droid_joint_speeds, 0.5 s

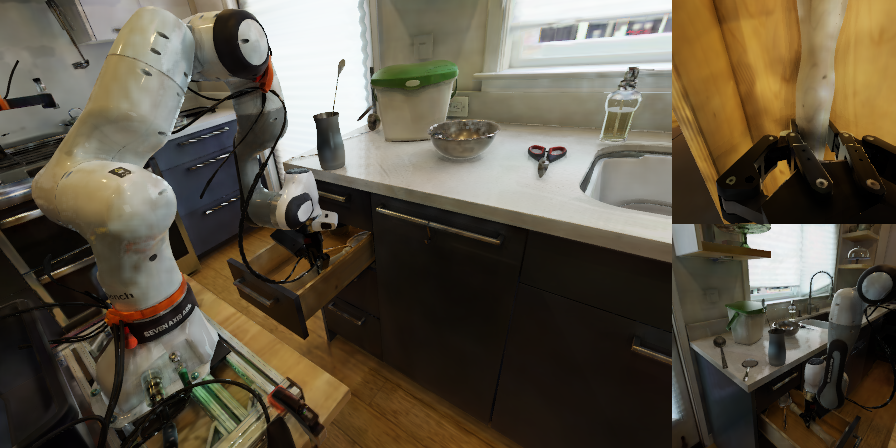R joints 11 44 0 -134 -5 179 25, 448 94 -284, 0 0 -100, 18 98 0, 35. Camera -89 -562 369, 61 61 -50, 65 -75 -13

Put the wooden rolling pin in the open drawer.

[0.00, 0.00, 0.00, 0.00, 0.00, 0.00, 0.00, 0.42]
